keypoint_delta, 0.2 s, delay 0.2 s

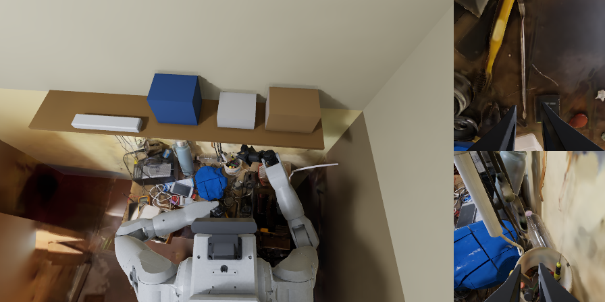R 43 1180 569, -79 51 33, 39 1 92, 16. L -82 1402 275, 0 100 0, -73 0 -69, 23. Camera 1477, -2 89 45, 100 2 0

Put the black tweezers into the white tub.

R498490539507503515495502486 L499513505505501505498500499
